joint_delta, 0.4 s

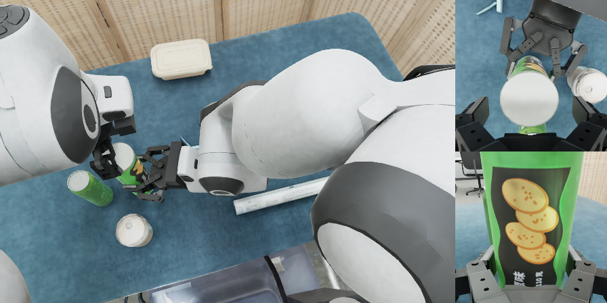R joints 15 28 17 -133 130 123 145, 436 187 101, 26 94 -23, 96 -27 0, 63. L joints 41 -21 -48 -142 -20 125 47, 435 182 233, 0 0 -100, -100 -8 0, 85. Camera 165 -6 776, 39 -6 -92, -18 -98 -1

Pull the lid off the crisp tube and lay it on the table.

R500501499498496500500460 L503498495500504499494501
